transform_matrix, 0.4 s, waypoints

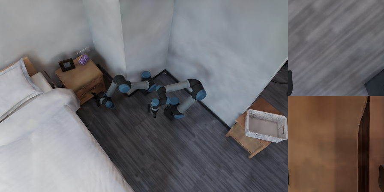R 651 -521 243, 21 -95 -21, 0 -22 98, 85. L 322 251 457, -1 0 -100, -67 -74 1, 85. Camera 1203 1055 2947, -33 -37 -87, -75 66 0
right matrix: 0.977 0.000 0.214 0.651 0.209 -0.220 -0.953 -0.521 0.047 0.976 -0.215 0.243; gripper: 0.085
left matrix: 0.744 -0.669 -0.013 0.322 -0.669 -0.744 0.002 0.251 -0.011 0.007 -1.000 0.457; gripper: 0.085

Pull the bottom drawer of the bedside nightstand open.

right matrix: 0.978 -0.009 0.210 0.647 0.204 -0.209 -0.956 -0.543 0.053 0.978 -0.202 0.222
left matrix: 0.744 -0.669 -0.013 0.322 -0.669 -0.744 0.003 0.251 -0.011 0.007 -1.000 0.457
